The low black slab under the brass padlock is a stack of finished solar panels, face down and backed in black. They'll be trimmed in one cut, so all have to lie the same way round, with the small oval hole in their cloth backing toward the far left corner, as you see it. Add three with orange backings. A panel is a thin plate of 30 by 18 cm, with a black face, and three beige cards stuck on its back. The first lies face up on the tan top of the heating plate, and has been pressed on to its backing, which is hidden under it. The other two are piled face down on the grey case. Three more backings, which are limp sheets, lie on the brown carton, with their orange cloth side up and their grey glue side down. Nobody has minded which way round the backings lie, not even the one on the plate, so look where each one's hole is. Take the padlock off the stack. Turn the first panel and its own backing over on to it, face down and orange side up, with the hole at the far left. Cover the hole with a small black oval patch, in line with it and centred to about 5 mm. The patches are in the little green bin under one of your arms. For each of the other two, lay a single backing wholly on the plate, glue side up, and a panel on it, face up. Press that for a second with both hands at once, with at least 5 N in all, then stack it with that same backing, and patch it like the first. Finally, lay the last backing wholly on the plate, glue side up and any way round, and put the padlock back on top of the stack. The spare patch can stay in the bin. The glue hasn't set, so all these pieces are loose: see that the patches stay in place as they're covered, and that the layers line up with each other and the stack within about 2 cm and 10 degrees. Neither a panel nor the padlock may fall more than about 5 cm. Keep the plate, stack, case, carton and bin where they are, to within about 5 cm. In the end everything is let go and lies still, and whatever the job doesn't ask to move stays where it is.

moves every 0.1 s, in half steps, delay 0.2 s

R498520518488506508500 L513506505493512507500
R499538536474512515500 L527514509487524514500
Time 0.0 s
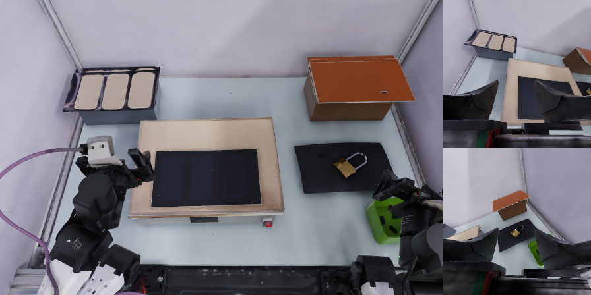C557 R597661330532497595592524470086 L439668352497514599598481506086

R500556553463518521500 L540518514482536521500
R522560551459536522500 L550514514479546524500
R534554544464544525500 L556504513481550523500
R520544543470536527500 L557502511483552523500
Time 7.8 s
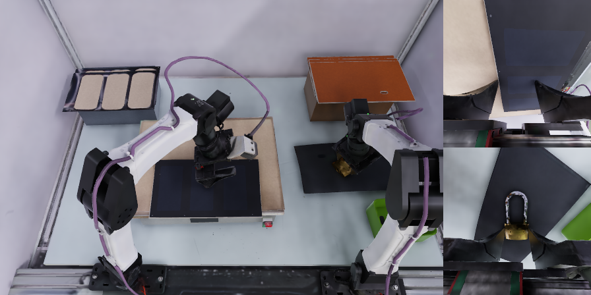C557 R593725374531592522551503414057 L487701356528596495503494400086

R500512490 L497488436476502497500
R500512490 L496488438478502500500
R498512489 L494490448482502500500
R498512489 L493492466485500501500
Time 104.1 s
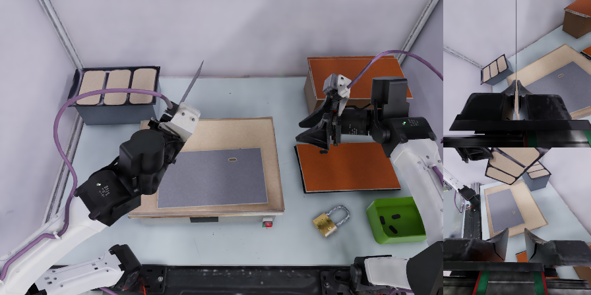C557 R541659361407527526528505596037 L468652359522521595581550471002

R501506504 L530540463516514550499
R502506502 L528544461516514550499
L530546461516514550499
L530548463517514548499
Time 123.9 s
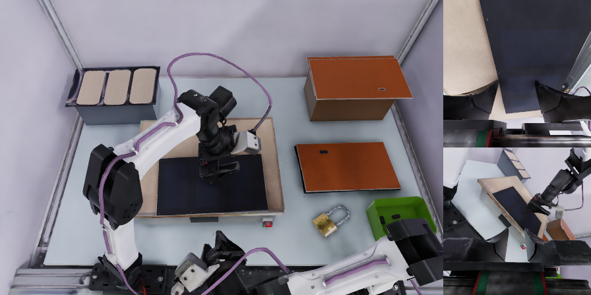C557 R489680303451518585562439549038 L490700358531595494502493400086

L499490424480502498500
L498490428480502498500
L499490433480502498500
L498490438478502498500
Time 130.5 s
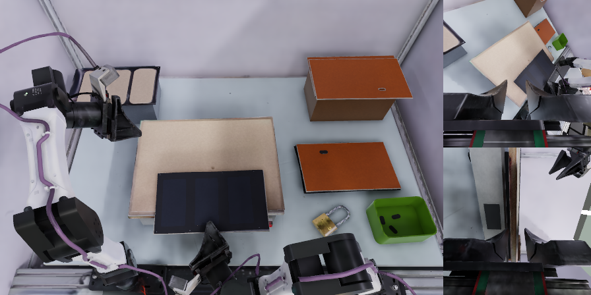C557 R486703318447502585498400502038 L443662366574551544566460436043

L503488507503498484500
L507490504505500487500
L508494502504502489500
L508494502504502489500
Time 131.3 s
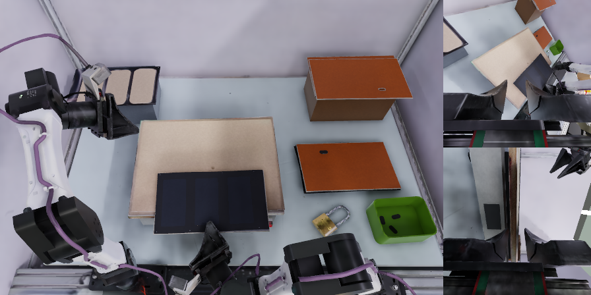C557 R486703318447502585498400502038 L442661367575546547565457438043

hold
hold
hold
L498504500
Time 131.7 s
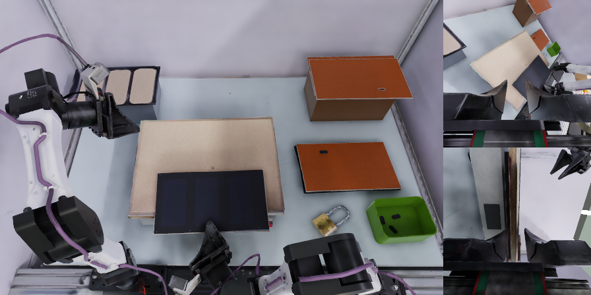C557 R486703318447502585498400502038 L443660368577544547564456437043

L498504500
L498504500
L498504500
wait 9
R500500500500500500462
R500500500500500500462
R500500500500500500475
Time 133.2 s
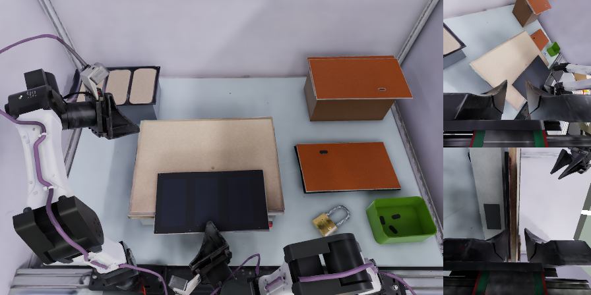C557 R486703318447502585498400502025 L443660367577544547564456437043

R500506500500500498495
R500506500501500496495
R500506500501500496495
R500486500
R500464500
R500440500499500504495
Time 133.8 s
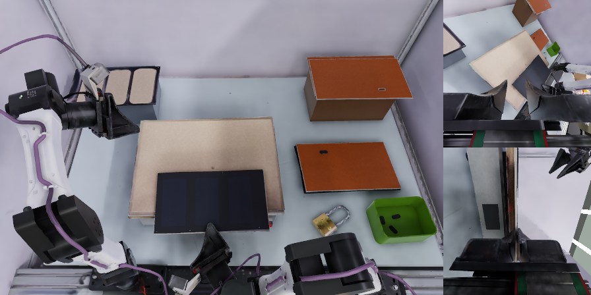C557 R486702318447502585499400501005 L443660367577544547564455437043

R500422500500500512495
R498412500499500526495
R496412499499500535495
R494406499500500543495
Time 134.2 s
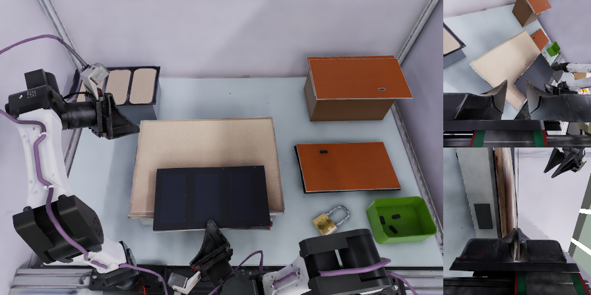C557 R486694318447501585501400502005 L443660367577544547564455437043

R494394499500500553495
R496406499499502547495
R498428500501502535495
R500450500502500523495
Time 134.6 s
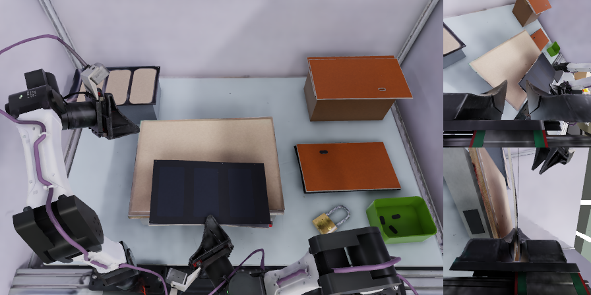C557 R486685318447493585519402503005 L443660367577544547564455437043

R498464500501500515495
R496470499502500511495
R496472499502500511495
R496474499500500510495
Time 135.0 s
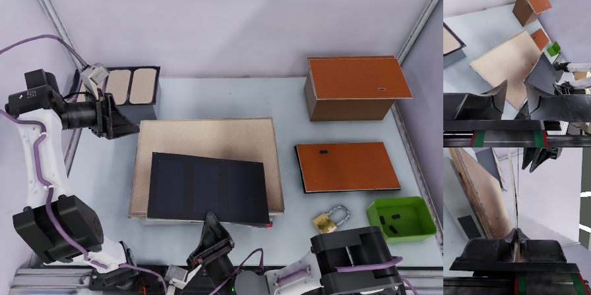C557 R486682318448490585524403503005 L443660367577544547564455437043

R498480500500500508495
R498488500
R500494500
hold
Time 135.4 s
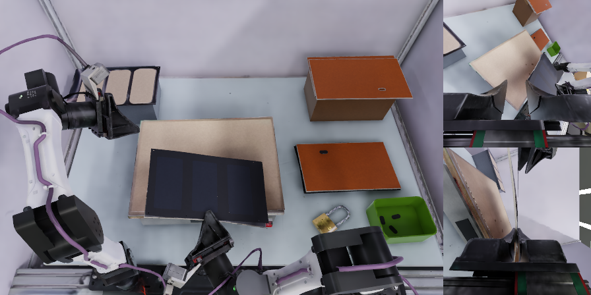C557 R486679318449487585528404502005 L443660367577544547564455437043

hold
hold
R523478509493504513495
R547454520488508528495
R568436528482510539495
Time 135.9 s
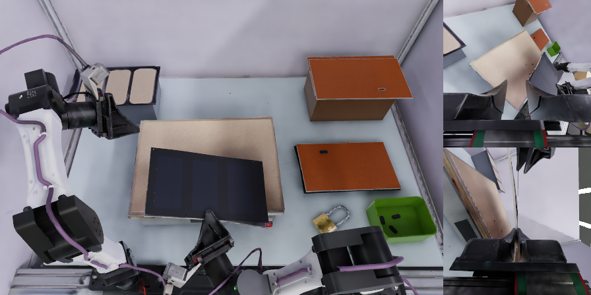C557 R486678318449487585529404502005 L443660367577544547564455437043

R581438533479512545495
R582454531477512542495
R574468529476512536495
R570478528477512532495
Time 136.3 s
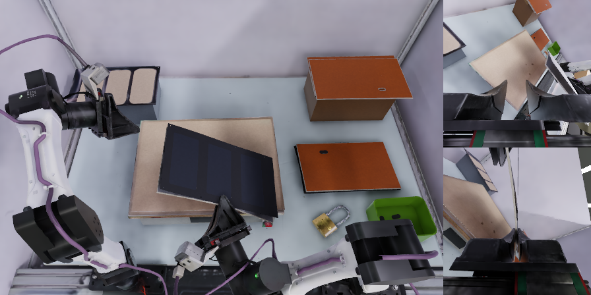C557 R497662322459481589555417508005 L443660367577544547564455437043

R567480530477512532495
R565486530477512532495
R563490529478510530495
R560496526478510528495
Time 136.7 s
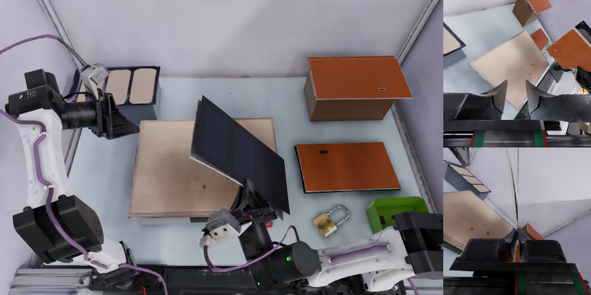C557 R509652326469482593574433512005 L443660367577544547564455437043

R558498526478510528495
R554504527478510530495
R550506526478508530495
R547506528477508532495
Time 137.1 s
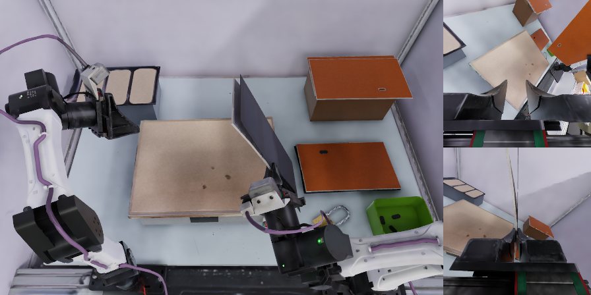C557 R524644332481486597590458512005 L443660367577544547564455437043

R548510526475508532495
R545520528475510532495
R543534527476510528495
R542548527478510528495
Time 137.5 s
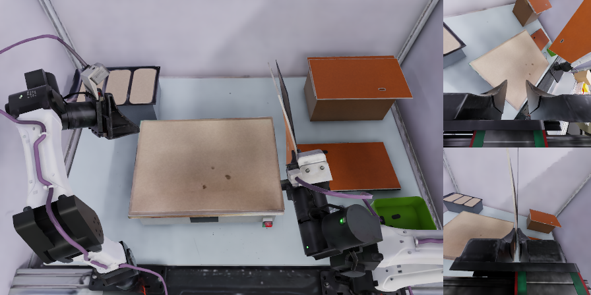C557 R536638336490491599598485509005 L443660367577544547564455437043

R540556526482510527495
R536560524485510532495
R532558523491512535495
R530562524492514537495
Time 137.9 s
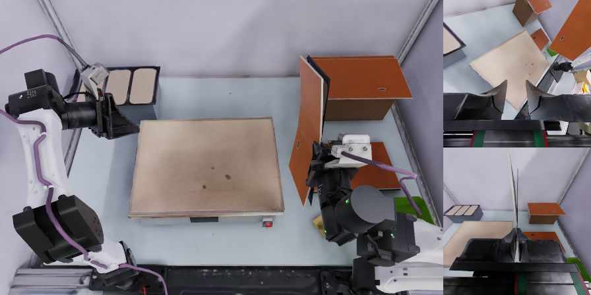C557 R547639340500496600600506500005 L443660367577544547564455437043

R529570526492514537495
R529578528493516535495
R529580528494514538495
R531584529494516540495
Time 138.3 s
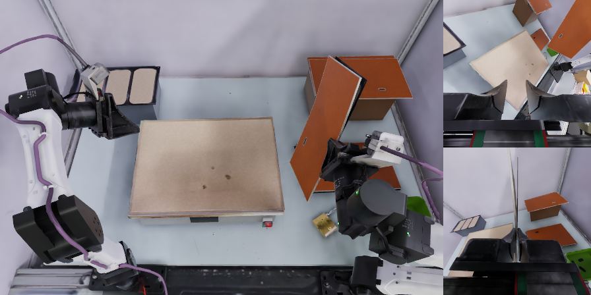C557 R556643344511497599595531490005 L443660367577544547564455437043

R531586529494514540495
R533590529494516542495
R533594529493514544495
R533604531491514543495
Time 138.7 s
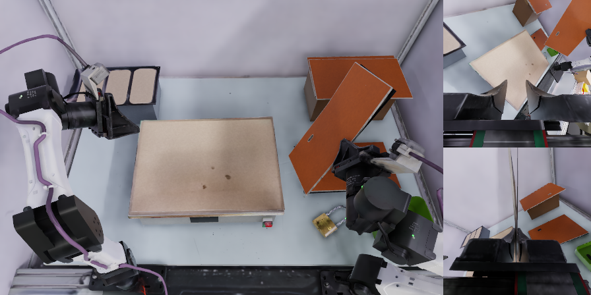C557 R566649347523499597583553481005 L443660367577544547564455437043

R533610531491514543495
R514590523492506531495
R512592523491506533495
R516594524493506535495
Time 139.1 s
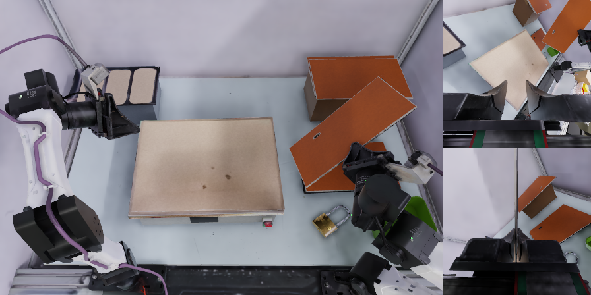C557 R575659350533504594567570473005 L443660367577544547564455437043

R520588522492508531495
R524596523492510531495
R520594524495508536495
R520594524495508534495
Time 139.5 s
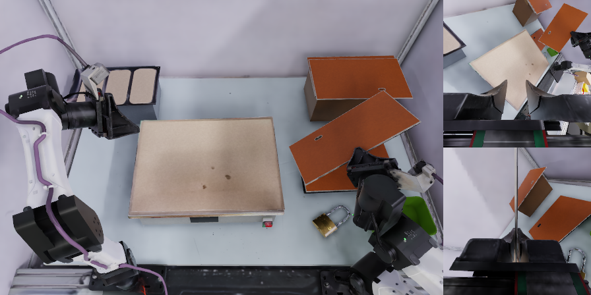C557 R580668352537510593554579470005 L443660367577544547564456437043

R524596523497510536495
R520590524500508539495
R522586525502510539495
R525590526502510539495
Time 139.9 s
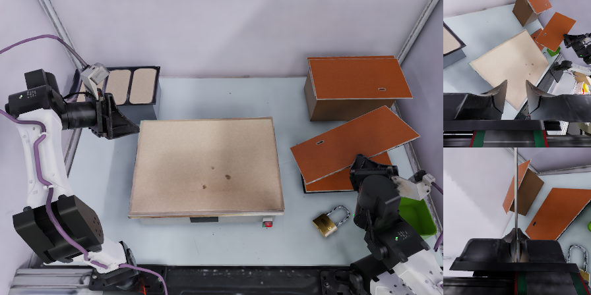C557 R585681355541517590540585465005 L443660367577544547564456437043

R523588527504510540495
R521586527505510538495
R512564523504506531495
R508550520507504528495
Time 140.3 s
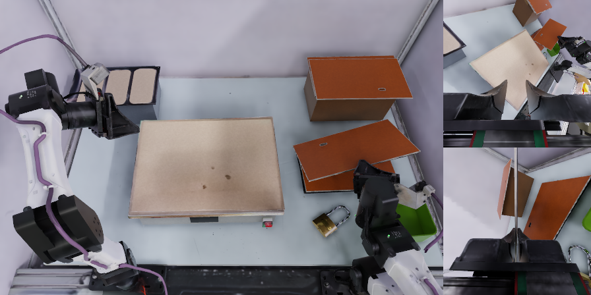C557 R592694357545525586523590462005 L443660367577544547564456437043

R509538518509504524495
R511542515508506522495
R510544512504506519495
R506538509503504517495
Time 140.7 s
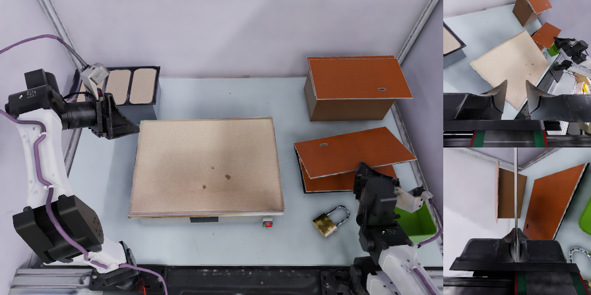C557 R594699359544528585512592464005 L443660367577544547564456437043

R506532509503504515495
R509530506503506515495
R509532506503506515495
R507532504502506513495
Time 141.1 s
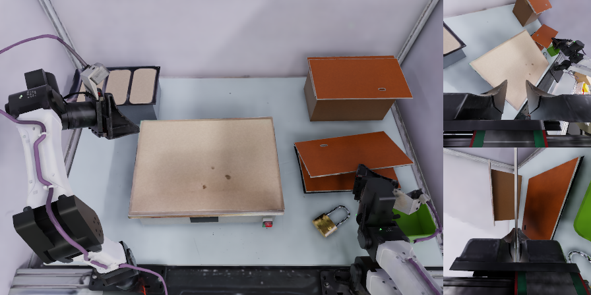C557 R595703360544531584507593463005 L443660367577544547564456437043

R507530504502504513495
R504526501500504508495
R502520498501504506495
R500520498499502506495
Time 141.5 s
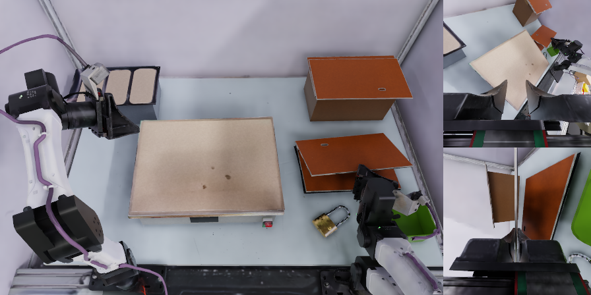C557 R596705361544532584502593464005 L443660367577544547564456437043

R501522496
R501524496
R501522496
R502514498
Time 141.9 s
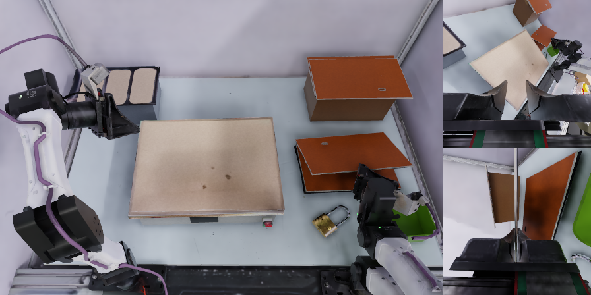C557 R596706361544532584501593464005 L443660367577544547564456437043

hold
R502496500
hold
hold
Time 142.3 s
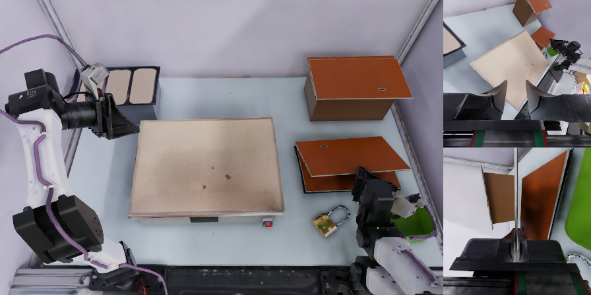C557 R596708361544533584500593463005 L443660367577544547564456437043

hold
R500508498
R501516496
R501524496
R501530496
R502522498488500498514
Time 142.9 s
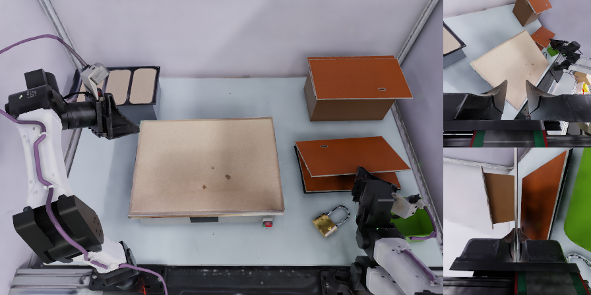C557 R596710360544534583499593463005 L443660367577544547564456437043

R502514500478500498506
R501516496464500497516
R501518496454498495507
R501528486452498494510
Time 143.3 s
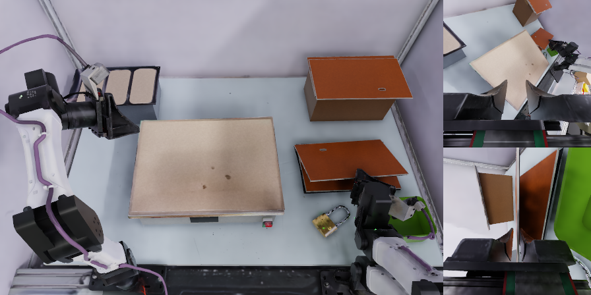C557 R596712361544537582499591459014 L443660367577544547564456437043

R501546474450498494500
R501560464448498494505
R502560462446498493500
R503550466451496492500
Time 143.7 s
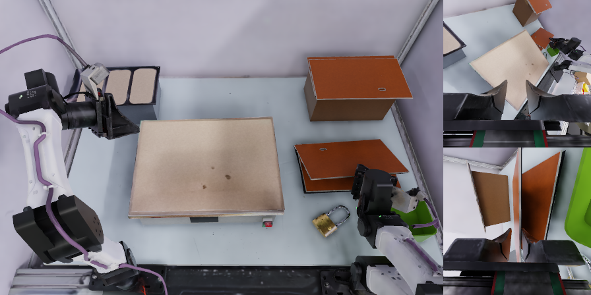C557 R596713361544549576499584446024 L443660367577544547564456437043

R502544468453496492500
R503532456463496492500
R505520446471498494500
R505496446479496494500
